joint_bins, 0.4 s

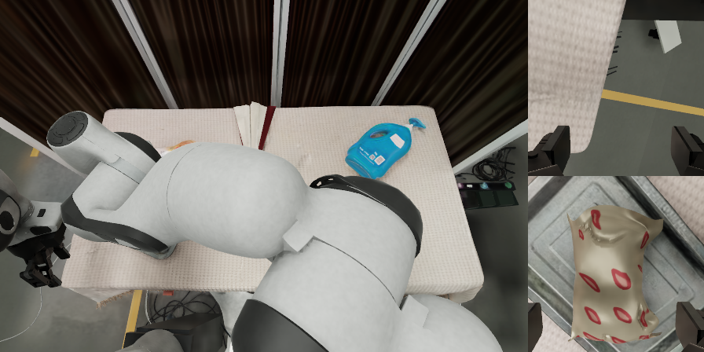R joints 37 35 21 -96 -15 128 79, 394 304 137, 0 0 -100, -87 -49 0, 85. L joints 20 -10 20 -155 20 123 54, 205 478 135, -41 -5 -91, -87 -27 41, 66. Camera 161 -16 842, 39 1 -92, 4 -100 0

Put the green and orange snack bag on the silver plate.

done
